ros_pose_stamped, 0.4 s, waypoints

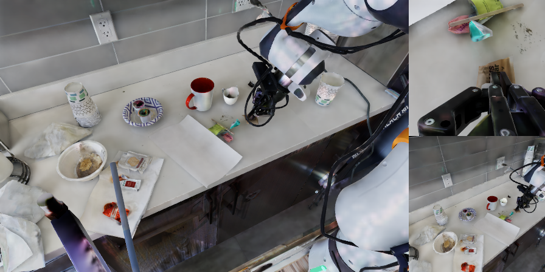R 516 -40 58, 14 47 -87, 97 -25 2, 7. Camera -22 374 747, 58 -25 -78, -39 -92 0
pose: {position: {x: 0.5160, y: -0.0399, z: 0.0581}, orientation: {x: -0.763, y: -0.594, z: -0.207, w: 0.150}}
gripper: {position: 0.0074}

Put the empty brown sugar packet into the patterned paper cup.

pose: {position: {x: 0.5095, y: -0.0807, z: 0.1781}, orientation: {x: -0.767, y: -0.612, z: -0.157, w: 0.109}}
gripper: {position: 0.0000}
